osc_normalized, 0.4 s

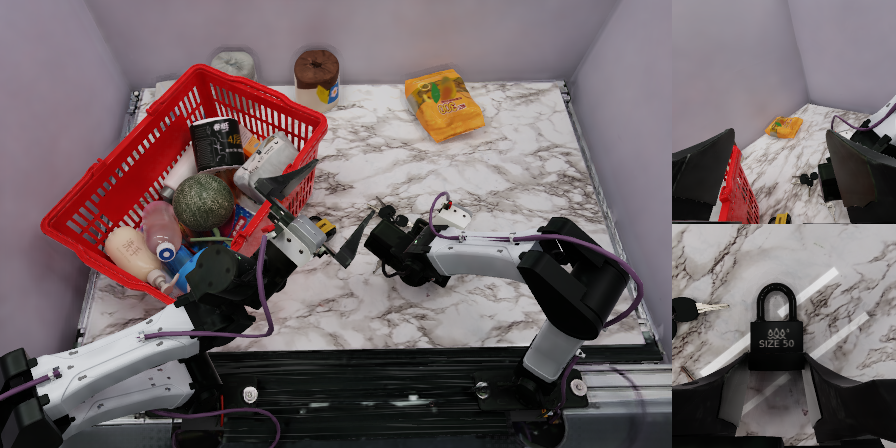R 264 -151 19, 59 -43 -68, -57 -82 2, 57. L 210 44 365, 62 -69 37, -62 -72 -30, 104. Camera -162 56 938, 49 -1 -87, -2 -100 0

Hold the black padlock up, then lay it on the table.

[0.009, 0.009, -0.005, 0.004, -0.003, 0.001, 0.68, 0.000, 0.000, 0.000, 0.000, 0.000, 0.000, -1.00]
